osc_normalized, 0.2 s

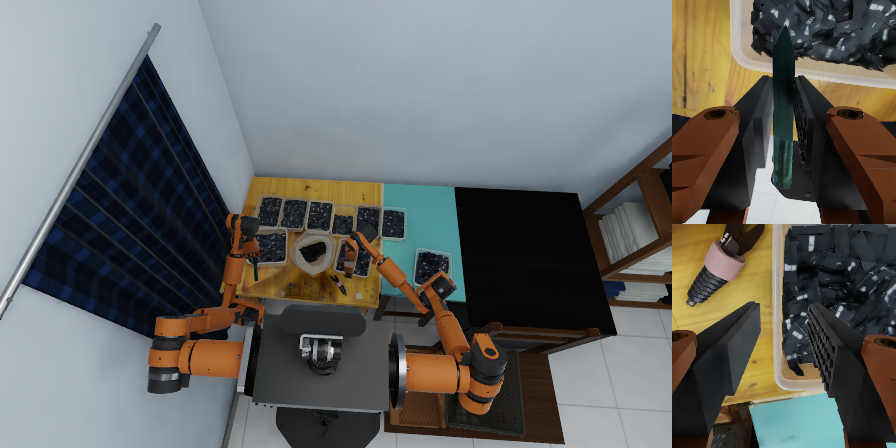R 441 -62 78, 9 -2 -100, 98 -18 9, 31. L 443 334 125, -3 -4 -100, 25 -97 3, 13. Camera -105 -35 1535, 46 3 -89, 6 -100 0

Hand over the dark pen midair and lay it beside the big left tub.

[0.000, 0.000, 0.000, 0.000, 0.000, 0.000, 0.08, -0.059, 0.175, -0.046, 0.022, 0.008, -0.096, 1.00]
